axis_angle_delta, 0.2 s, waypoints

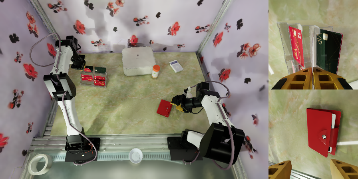R 207 -258 103, 23 56 -79, -33 -72 -61, 49. L 476 347 141, 18 -2 -98, 97 -16 18, 1. Camera -113 -2 851, 50 -1 -86, -1 -100 0

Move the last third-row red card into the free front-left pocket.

right position: 0.0 0.0 0.0; gripper: 5.0
left position: -0.9 -0.1 -0.1; rotation: -0.15 0.99 0.00 3.1; gripper: 0.0
